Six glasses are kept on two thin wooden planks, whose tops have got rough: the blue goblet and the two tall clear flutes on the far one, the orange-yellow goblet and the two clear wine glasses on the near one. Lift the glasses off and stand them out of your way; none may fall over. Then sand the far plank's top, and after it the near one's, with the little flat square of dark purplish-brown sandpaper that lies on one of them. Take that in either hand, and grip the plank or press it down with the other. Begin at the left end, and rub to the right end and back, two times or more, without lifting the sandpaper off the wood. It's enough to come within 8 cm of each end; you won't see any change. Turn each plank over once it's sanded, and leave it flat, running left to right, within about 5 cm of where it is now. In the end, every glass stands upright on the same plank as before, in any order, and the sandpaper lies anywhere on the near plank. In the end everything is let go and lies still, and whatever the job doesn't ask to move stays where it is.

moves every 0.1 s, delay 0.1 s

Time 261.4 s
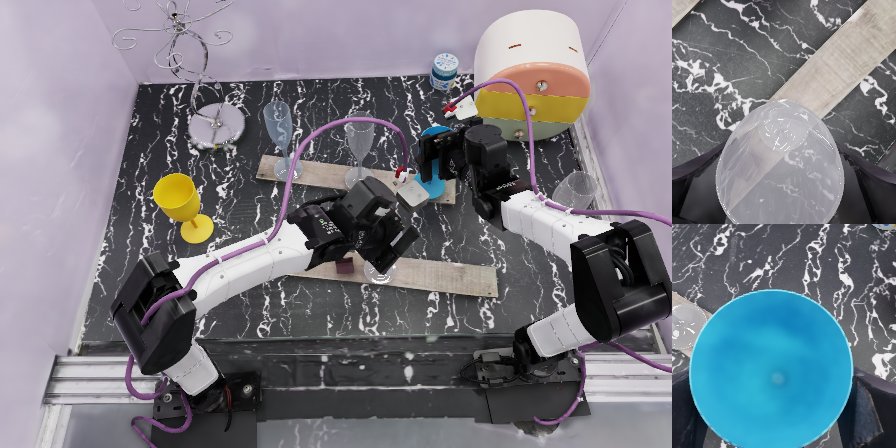C561 R546704404466537586593500537077 L520706352554572543561501421067

R501512496498500499514 L497509498500500500526
R501512496498500499514 L497509498499500500526
R501511496498500499513 L497508498499500500522
R501510496 L497505498
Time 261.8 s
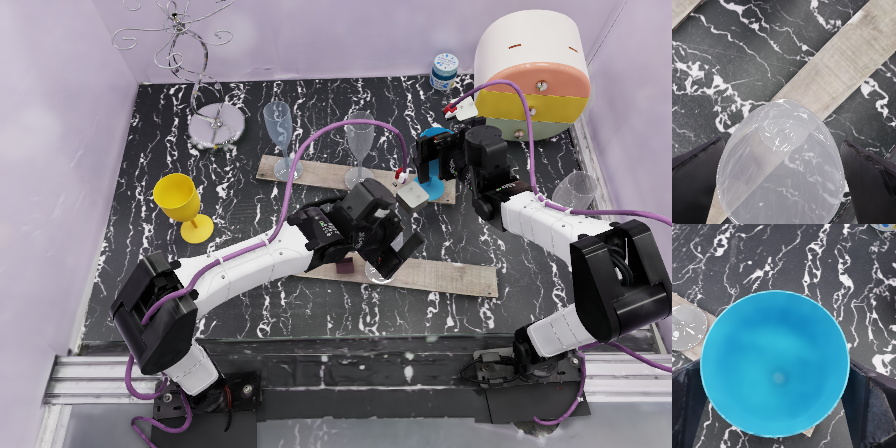C561 R546705404466537586593500537090 L520707352555572543561501421090

R501507497 L498502498
R500503499 L499500498
L499499498
L499498498
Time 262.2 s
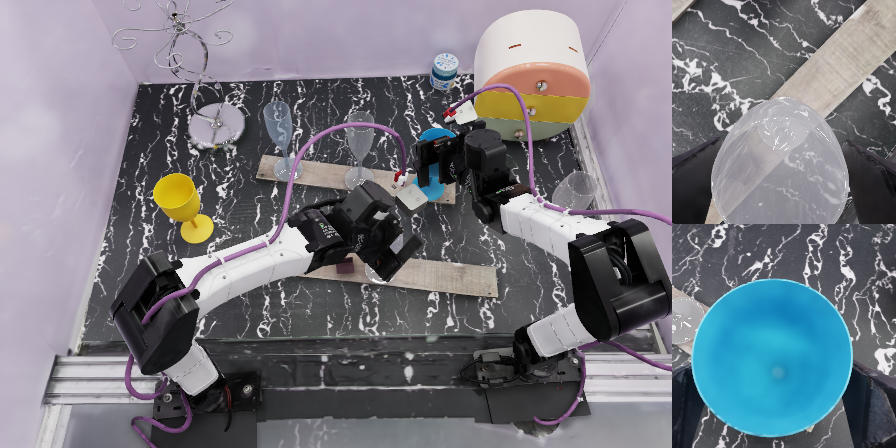C561 R546707403466539586593500537090 L520708351555572543561501421090

L499498498
R501495497 L497494497
R502490494 L494490495
R505476485 L487479490
R509462476 L480470485
R513443466 L472457480
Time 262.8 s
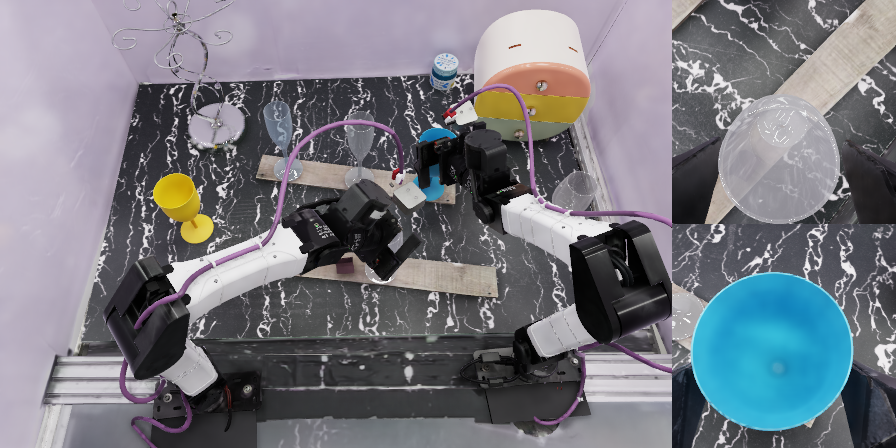C561 R547705401466540585593500537090 L518703350556571543561500421090

R515433461 L467446477
R522443463498503500500 L464448481499498502500
R528458465495506500500 L461456486499496503500
R534476467491508499500 L458470489497494504500
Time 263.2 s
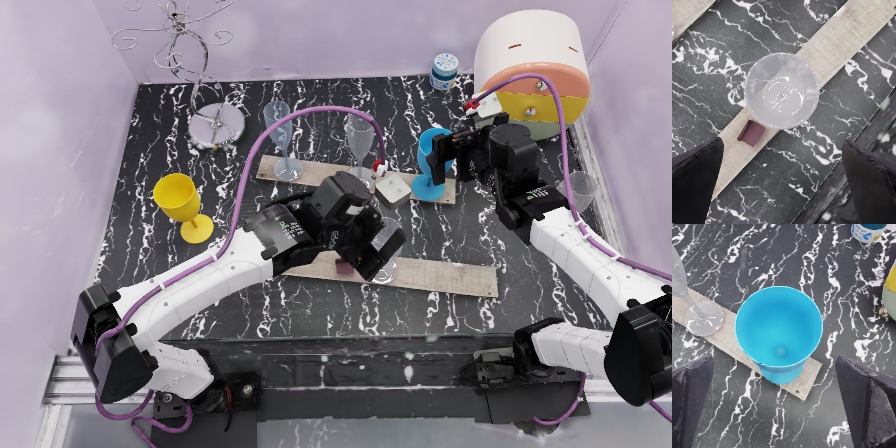C561 R551684391465534588593500537090 L510686344558568545561500421090

R528492475490507498500 L467486495496494506500
R534497478489510499500 L464494503496491505500
R538498479489512500500 L461497508497488504500
R547497477489515500500 L453497513498484503500
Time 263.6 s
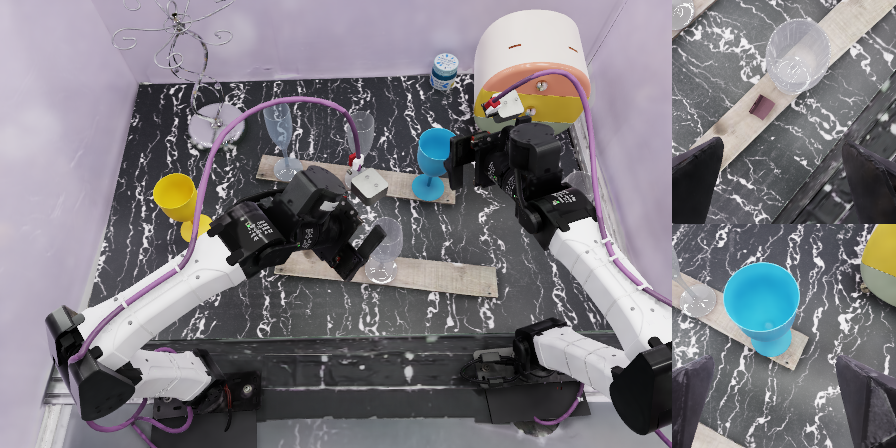C561 R560684385473543586596501530090 L500683343554570547566501425090

R538492481493512501500 L461498509498487502500
R536491480493512501500 L461504508497486503500
R537493479492512502500 L459510509496485504500
R543495477491514502500 L453512512495483505500
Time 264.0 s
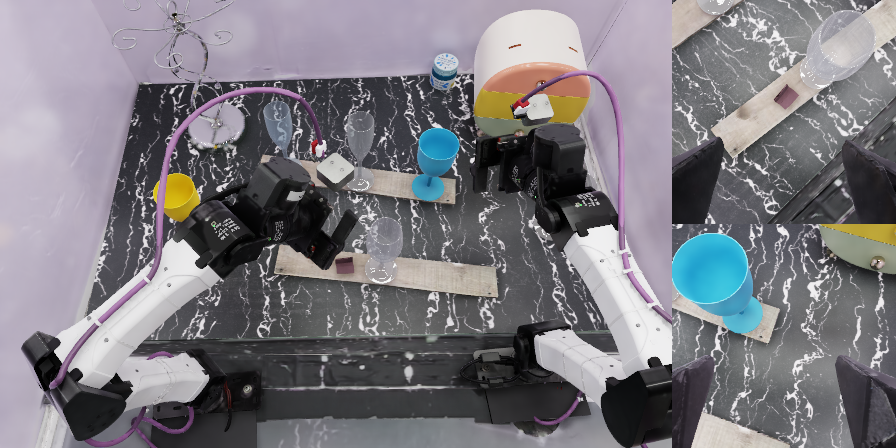C561 R572684381485550585599501516090 L489679346549568555574500433090

R533493480493511502500 L461510509495486504500
R531493478493510502500 L461507509496486504500
R531493477493510502500 L460508509496486503500
R539494475492512502500 L453509511496483504500
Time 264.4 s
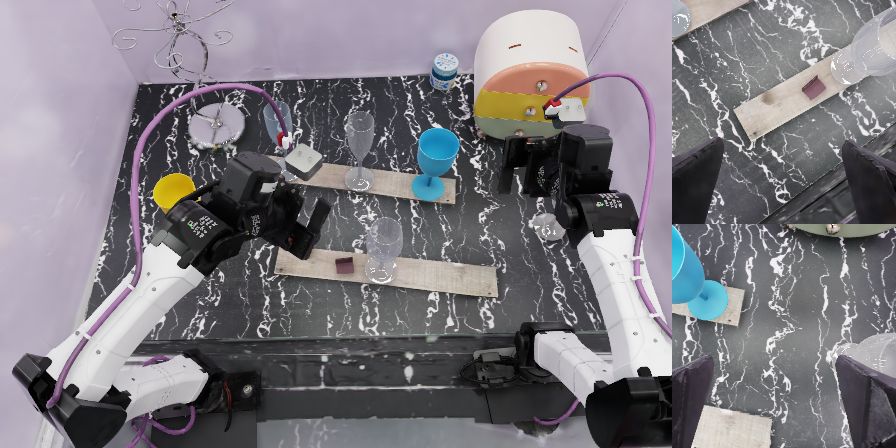C561 R584685377496556583600503503090 L478679350540568561583500445090

R532493479494510501500 L462509507496487503500
R529494479493509500500 L463508507496488503500
R529495478493508500500 L461508508495487503500
R536496476492511500500 L454509510495485503500
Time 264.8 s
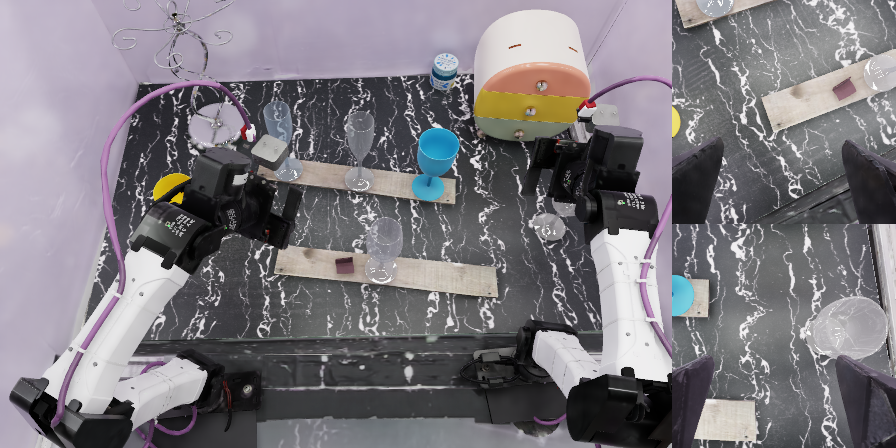C561 R595685372507561579599503488090 L466679354530568567591500459090

R529497481493508500500 L465509506495489503500
R520504484492507500500 L466507505496490503500
R514509487492506501500 L464507506495490502500
R516512486492508500500 L455507509495486502500
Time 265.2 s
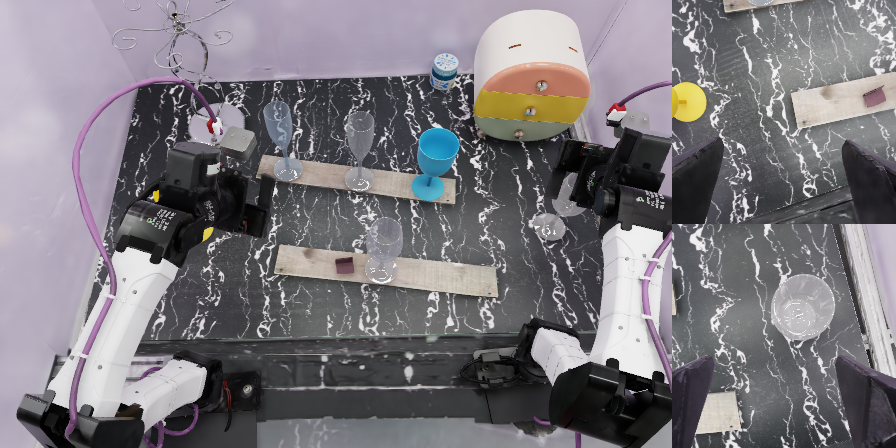C561 R604686368516566573597502477090 L454679357521569570596500472090

R514509488494507500500 L465507506495489502500
R510509489495506500500 L468506507496491502500
R506511491495505500500 L467506509496491501500
R504514491494505501500 L457505512496487501500
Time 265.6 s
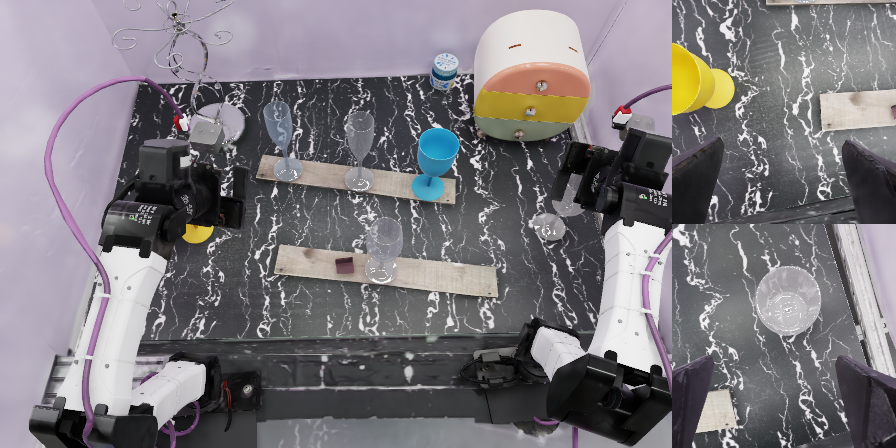C561 R607687367520568571596501472090 L443679359511569572599500485090

R503513492495505501500 L466505511496490501500
R502510493496504501500 L468503512497490501500
R502506493497503501500 L468500513498490501500
R502504494498503501500 L463498515499488501500
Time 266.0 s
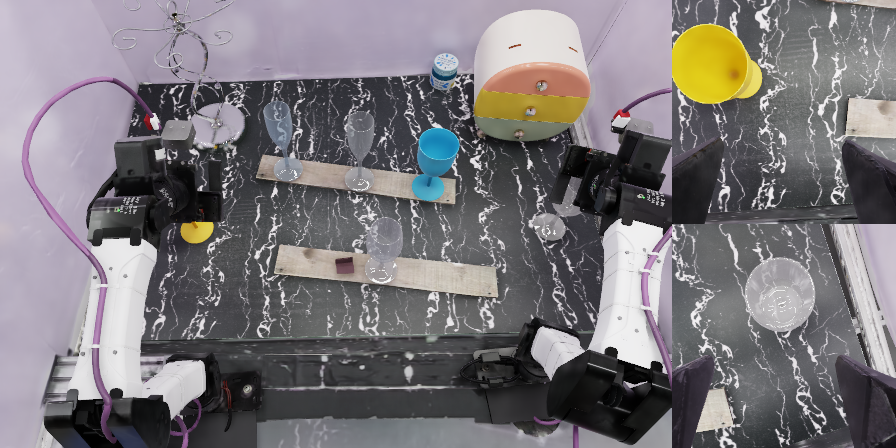C561 R608690366522570568595500470090 L432682361501572570600500498090

R501504495498502501500 L467496516500490501500
R501504495498502501500 L474498515501491501500
R500503495 L480500514502492501500
R500503495 L482502513502492501500
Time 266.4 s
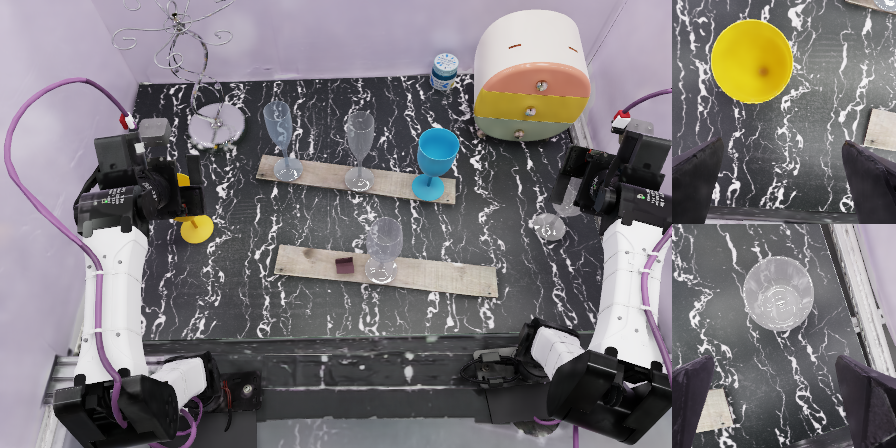C561 R608690366522570568595500469090 L423683363494573569600500508090

R499502496 L483505512501491501500
R500502497 L484509510500491500500
R499501498 L485512508498492500500
L487514506498492500500
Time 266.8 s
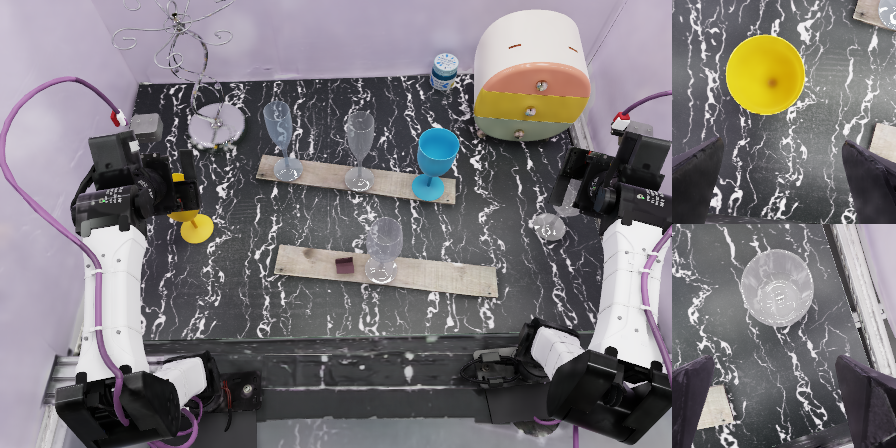C561 R608691365522572566595500469090 L421683365491570570599500513090

L489515505498492500500
L491516505498492500500
L492513504498493500500
L492508504499494501500
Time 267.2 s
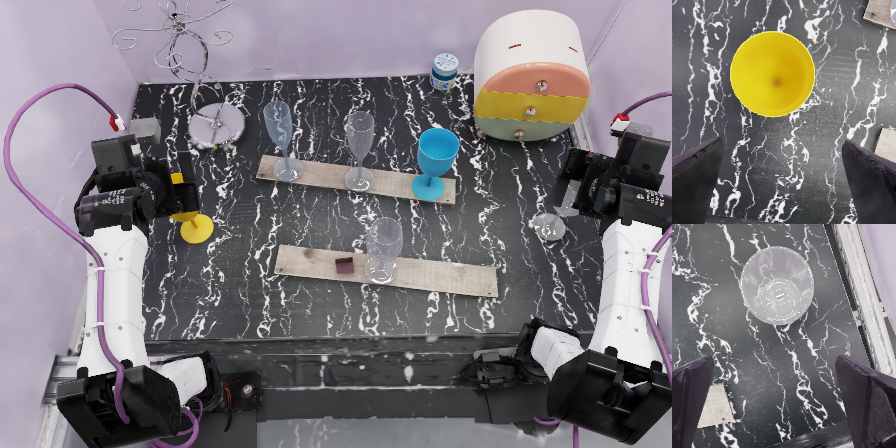C561 R608691365522572566595500469090 L420686365489571569599499517090

L494505504499496501500
L494505504499496501500
L495505503498497501500
L495505503498497501500
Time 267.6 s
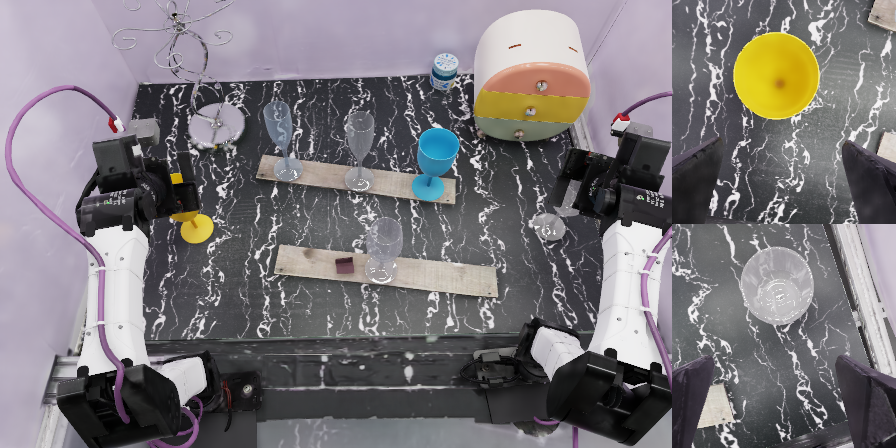C561 R608691365522571566595500469090 L419686365487571570598500518090

L496505503498498500500
L497505502
L499502502
hold
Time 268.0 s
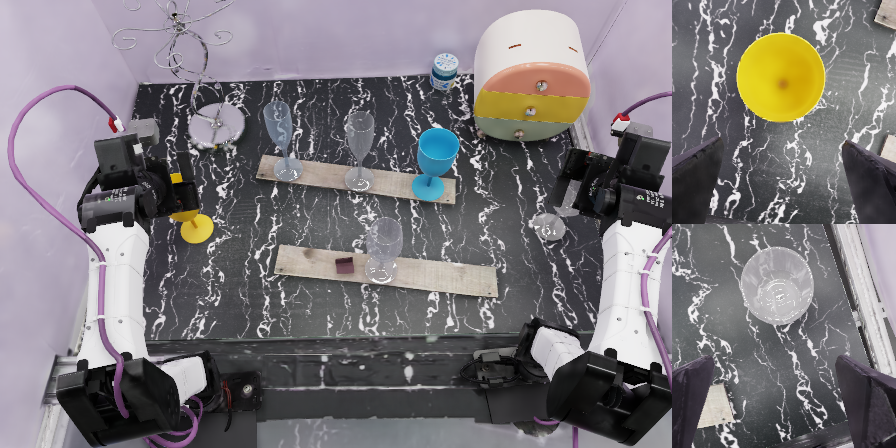C561 R608691365522571566595500469090 L418688366486572568598500520090

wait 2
R502504504 L499503503
R503508507 L498507505
R505518514 L497518512
R508525522 L496528517
R510530527 L495534520
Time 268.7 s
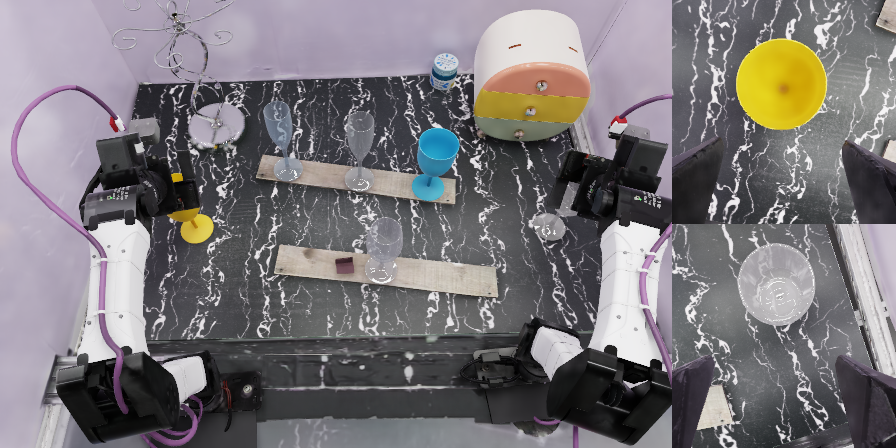C561 R608694366522572565595500469090 L418690368486572568598500520090

R511528529 L495531521
R510517526504500498500 L495521518
R509511525505500498500 L496514517503500501500
R509508522505501498500 L496511515503500501500
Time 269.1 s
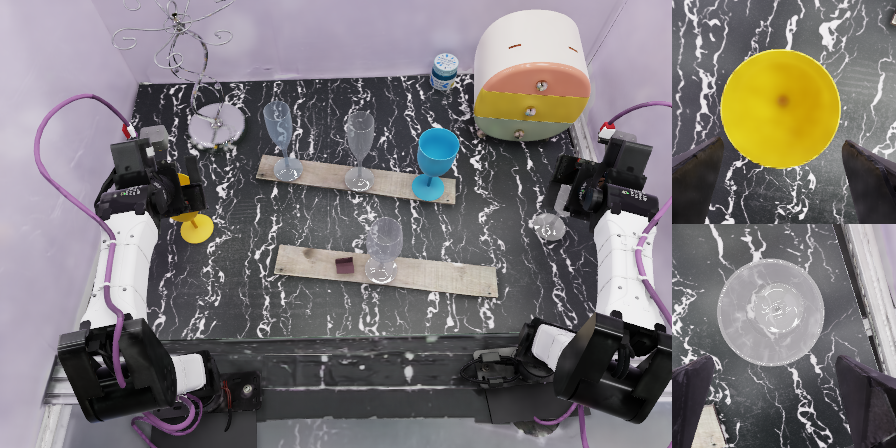C561 R611705371521574564595500468090 L417701373486573566598500520090

R508509520504501499500 L496512513
R506510517503501499500 L497513510
R505508515503500499500 L498511507
R504505512503500499500 L498508505
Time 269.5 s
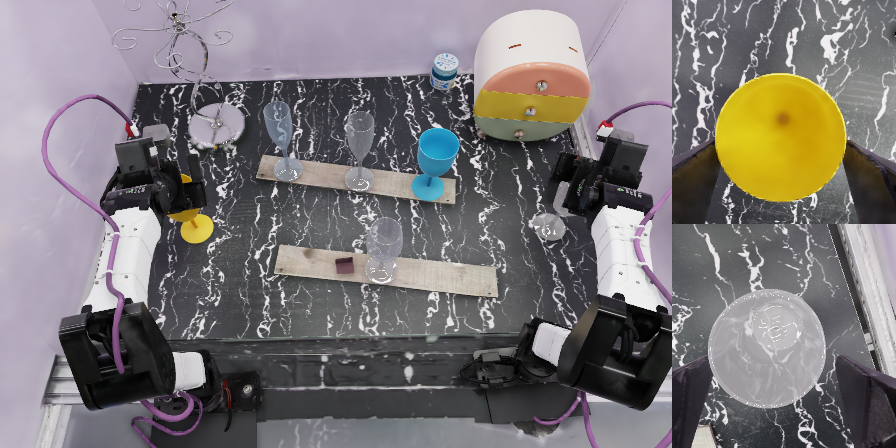C561 R612708375522573565595500468090 L416704377486573567598500520090

R504504511 L498507504
R504505511 L498508504
R504507511 L498510504
R503508510 L498510503
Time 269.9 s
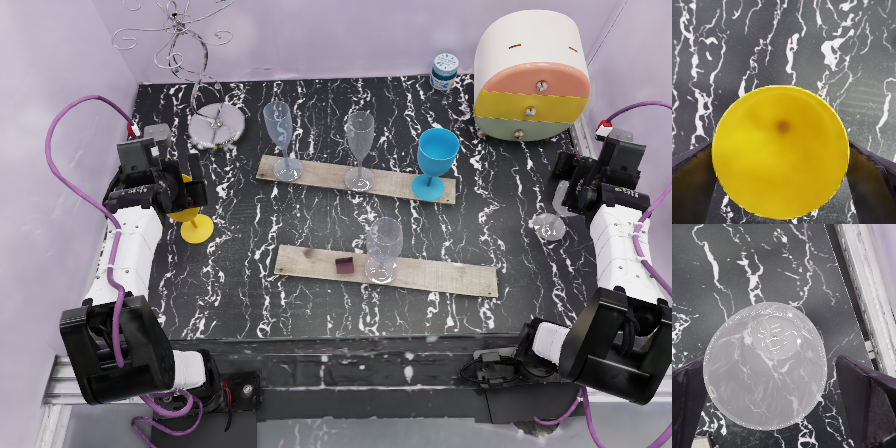C561 R613710377522572566595500468090 L416706378486572568598500520090

R502505508 L499508501
R502502507 L499505500
R501500506 L499503499
R501501505 L499503499
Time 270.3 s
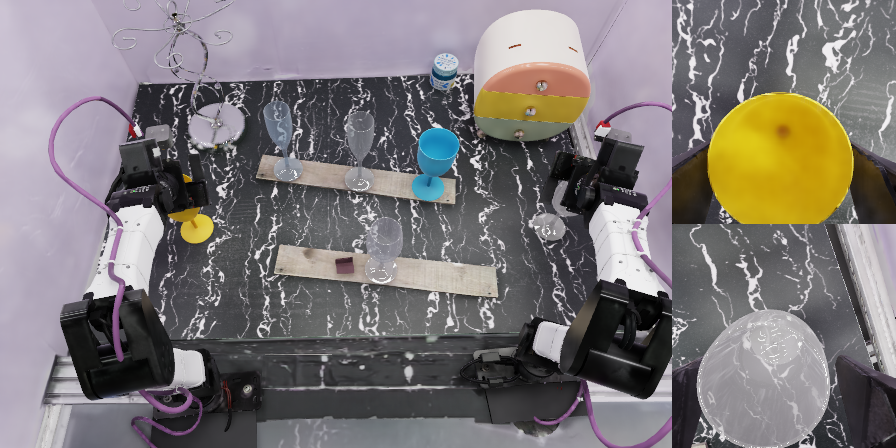C561 R613711378523572566595500468090 L415707379486572568598500520090

R501501505 L499503498
R501501505 L499503498
R501501504 L499503498
R500500503 L499502499
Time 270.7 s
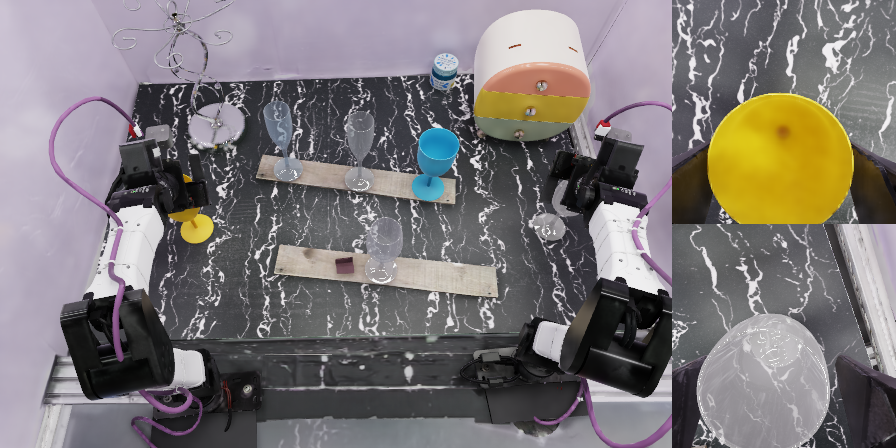C561 R613711378523572566595500468090 L415707379486572568598500521090

L499501499
hold
hold
hold
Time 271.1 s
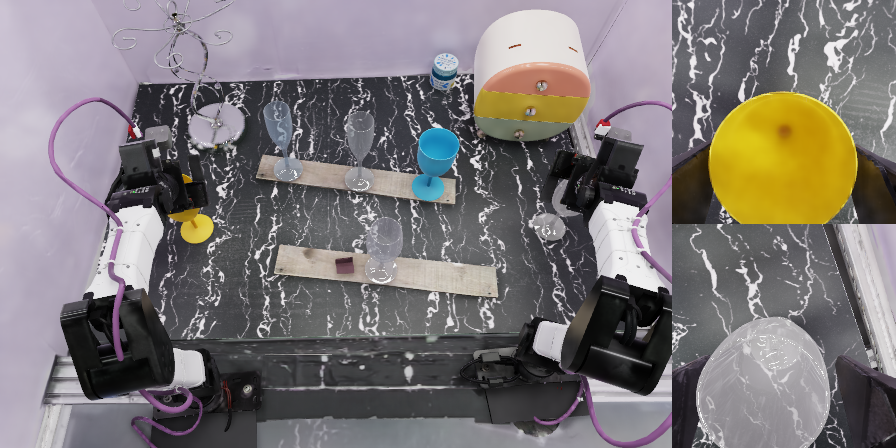C561 R614711379523571566595500468090 L415707379485572568598500521090

hold
R500500500500500500465 L501501500500500500478
R500500500500500500465 L501500500500500500478
R500500500500500500474 L501500500500500500483
R500500500500500500488 L501500500500500500490
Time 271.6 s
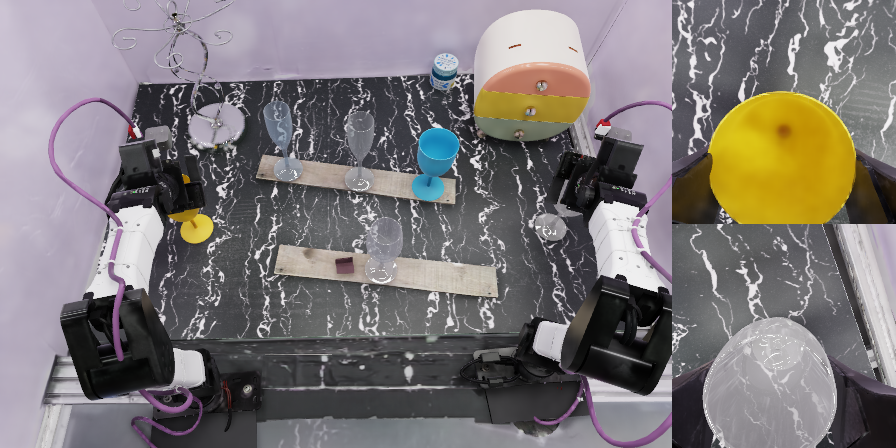C561 R614711379523571566595500468068 L415707379485572568598500521079

R500500500500500500488 L501500500500500500490
R500500500500500500488 L501500500500500500490
R500494500501500500490 L500495500502500500490
R500489500503500499490 L500489500503500501490
R500473500504500499490 L501473500505500501490
R500457500505500498490 L500458500506500501490
R494436497505497498490 L506437498506502501490
R490419497507495498490 L511418499507504501490
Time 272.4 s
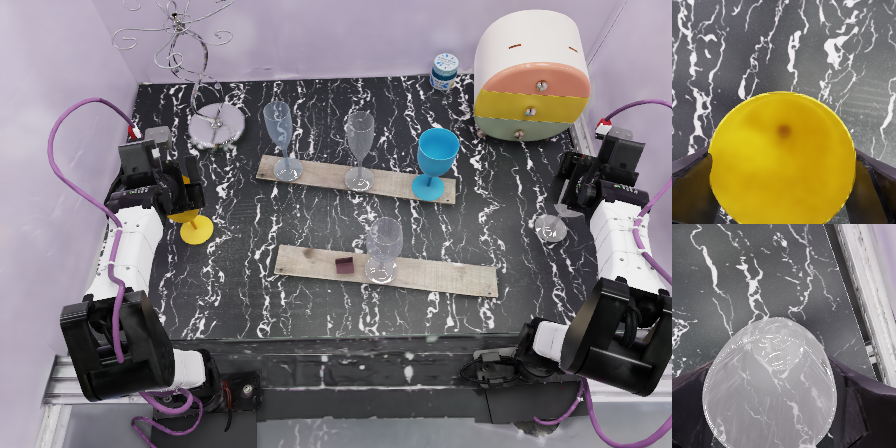C561 R613708378522572565595500468068 L415706378485572567598500521079

R490434497506495498490 L511429499506504501490
R479456488503490499490 L523451490504508500490
R468480479500486500490 L537475482500512500490
R459487474498482500490 L548484478498516500490
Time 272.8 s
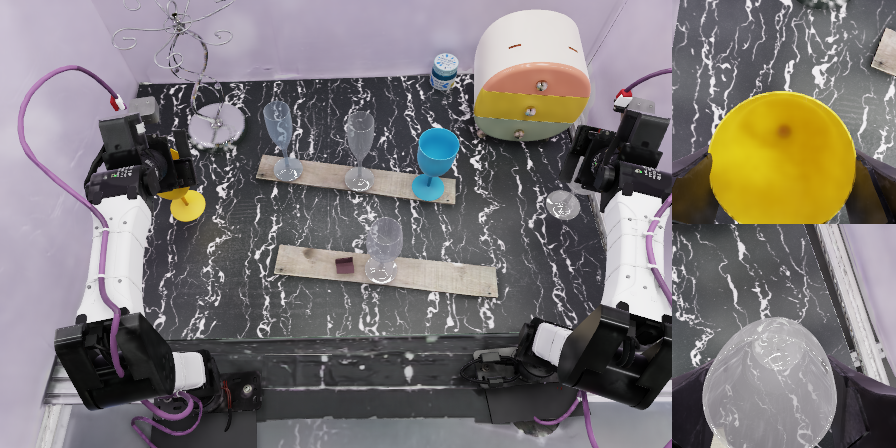C561 R610691377521568570596500471068 L418688379487568572598500517079

R468486481501485500490 L537483483500513500490
R468489481501484499490 L535484483501513500490
R468495481500483499490 L536487483501513500490
R462498478500481499490 L545489481501516500490
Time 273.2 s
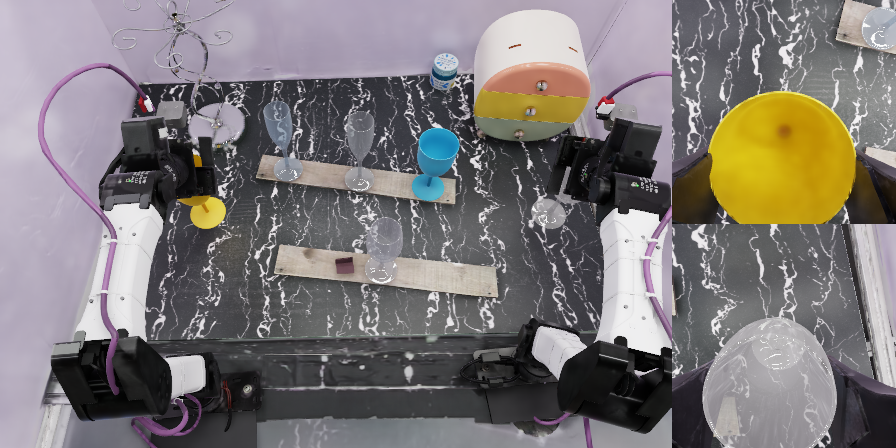C561 R601688372511568572599500484068 L429686375496569572600501505079

R469498482500484499490 L539491483501514500490
R470497481501484500490 L537493482501514500490
R469497481501483499490 L536495481500514500490
R463499478501481499490 L544496479500517500490
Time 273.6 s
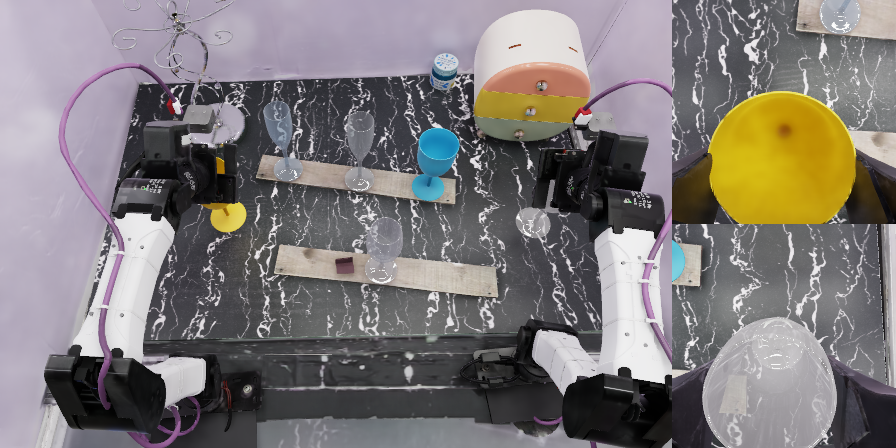C561 R592688367501568573600500498068 L441685372506569573600501492079

R469499482501484500490 L536495482500514500490
R470498481501484500490 L535494482501513499490
R471499481500484500490 L535494482501513499490
R464500478500482499490 L543495480501516499490
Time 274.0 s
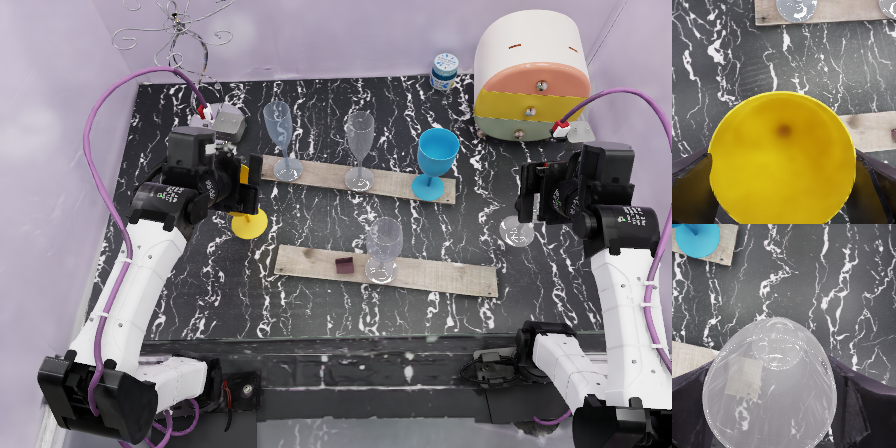C561 R583687362490568573599501513068 L452685368516569571597501478079

R471499482500485499490 L535495482501513499490
R472500481500486500490 L533495483501513499490
R473502481500487500490 L534496482501513499490
R466503477500484500490 L542496480501515499490
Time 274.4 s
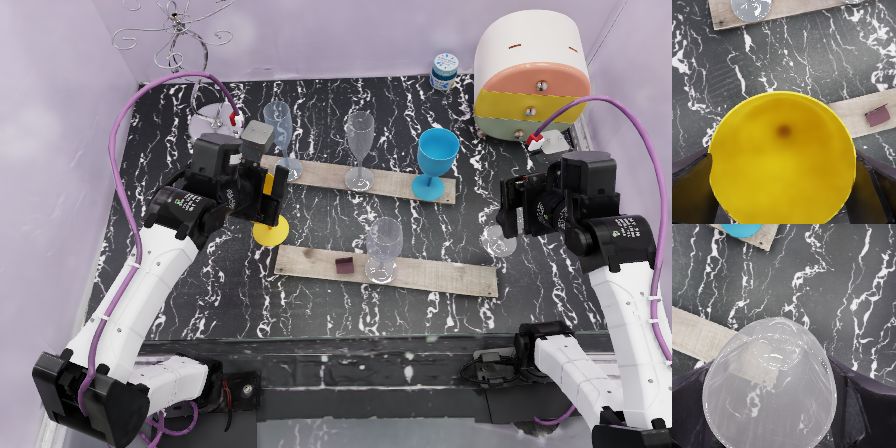C561 R574688357479568570596500529068 L464685364526569568593501464079

R475501481500488500490 L534496483501512499490
R479510484500491500490 L528505487500510499490
R483518487499493499490 L523514491499507500490
R482524487499493499490 L524519491499507500490
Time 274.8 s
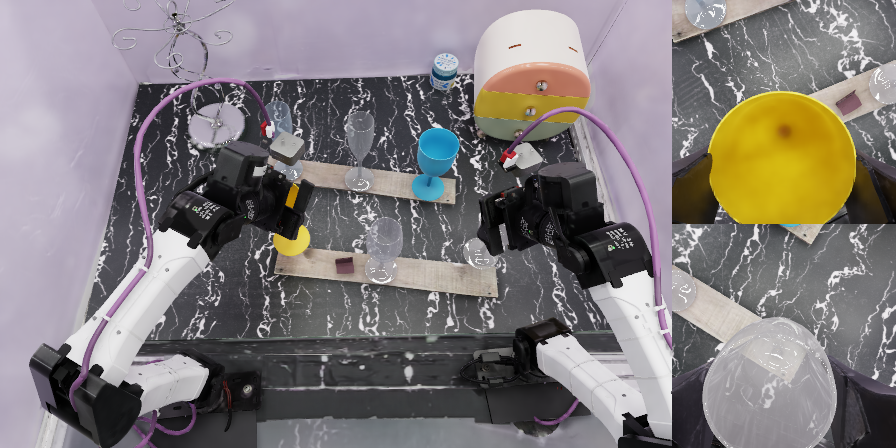C561 R565690351469569565590500543068 L473687359534570563588501452079

R485520492500494500490 L522519494500506499490
R492514500 L515515499501503498490
R497510505504501501490 L509511503502501498490
R497508506504501501490 L508507504502500498490
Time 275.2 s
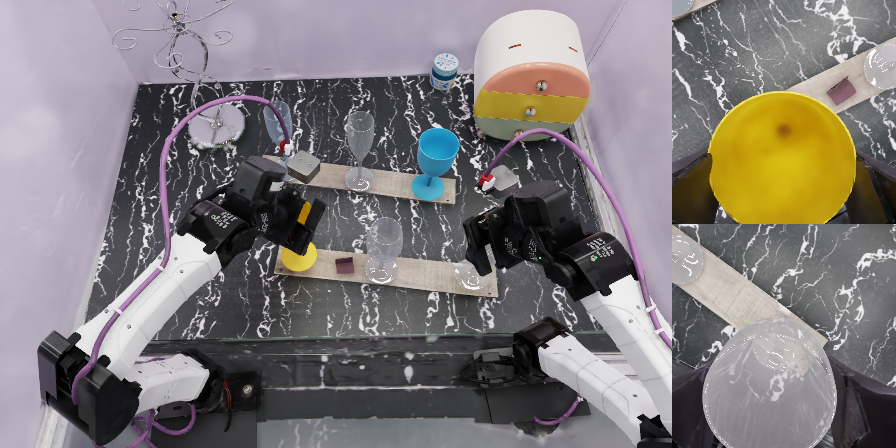C561 R562700346466573559587501549068 L477696356535573558585501447079

R496505506504501502490 L509505504502500497490
R496502506504500502490 L508503504502500497490
R497502505504500502490 L507503503502500498490
R497502505504500502490 L507502503502500498490
